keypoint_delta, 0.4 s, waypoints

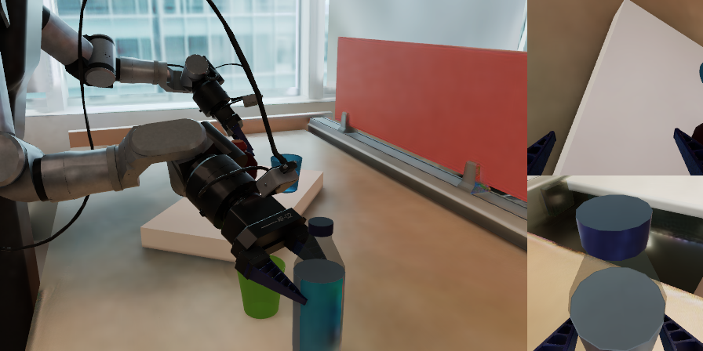R 66 335 574, 68 38 -63, -68 0 -74, 64. L -37 374 1393, 64 70 -32, -2 -41 -91, 103. Camera 467, 0 31 95, 100 1 0

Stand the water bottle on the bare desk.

R500513501491500490512501512 L500500501500501500500500500
